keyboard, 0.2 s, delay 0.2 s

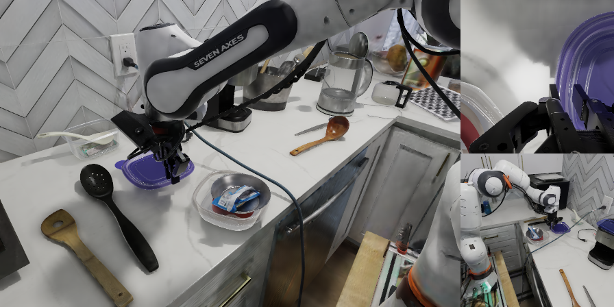R -116 433 570, 3 100 1, -64 2 77, 21. Camera 476, 3 53 85, 100 -6 0

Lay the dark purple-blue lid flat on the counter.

> f6 x21
